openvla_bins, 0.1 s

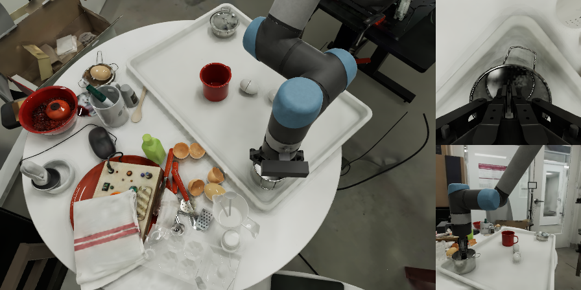R 137 55 736, 1 45 89, -100 -3 3, 4. Camera 739, -1 -45 -89

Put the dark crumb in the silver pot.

128 128 127 128 128 128 0
